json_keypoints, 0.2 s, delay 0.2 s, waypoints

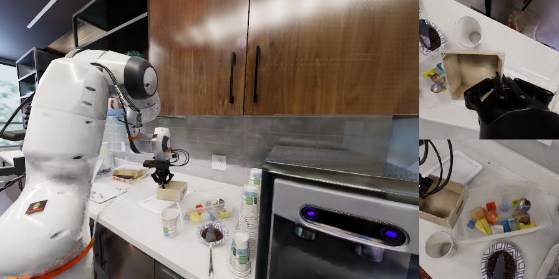R 472 243 187, -1 -1 -100, -42 91 -1, 6. Camera -71 -410 558, 84 53 -10, 53 -85 2
{"arm": {"points": [473.4, 245.1, 307.0, 477.8, 231.8, 187.1, 467.1, 255.0, 186.8]}}

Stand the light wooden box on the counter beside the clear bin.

{"arm": {"points": [391.9, 334.0, 297.0, 392.2, 324.2, 176.9, 390.7, 344.2, 177.0]}}
